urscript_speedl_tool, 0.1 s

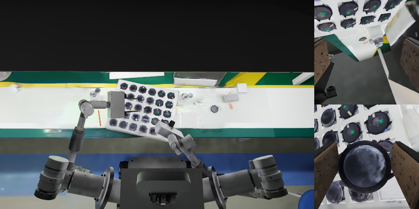R 71 1211 298, -11 79 61, 86 39 -34, 47. L -110 1172 398, 83 54 18, 0 -31 95, 65. Camera 1369, 2 95 32, 100 -2 0

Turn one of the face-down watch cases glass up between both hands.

speedl(in_tool([0.025, 0.033, 0.019, -0.07, 0.04, -0.03]), a=5) # right
rq_move(140) # right
speedl(in_tool([-0.028, -0.018, 0.020, 0.00, 0.00, 0.00]), a=5) # left
rq_move(47) # left
